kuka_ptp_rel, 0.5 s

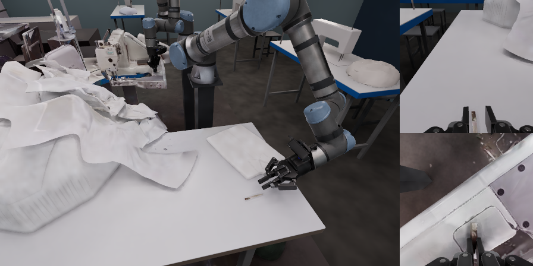R joints -28 -110 -153 -7 90 -82, 257 -112 48, 0 0 -100, 60 80 0, 7. L joints 37 -150 -82 -88 40 146, -62 946 28, 90 8 -42, 9 -100 0, 22. Camera 251 1348 616, -17 -77 -62, -98 21 0

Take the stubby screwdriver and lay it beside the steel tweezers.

R: PTP_REL {A1 2.41, A2 8.44, A3 -1.16, A4 -7.29, A5 0.00, A6 2.41}
R: GRIP(0.0)
L: GRIP(21.6)
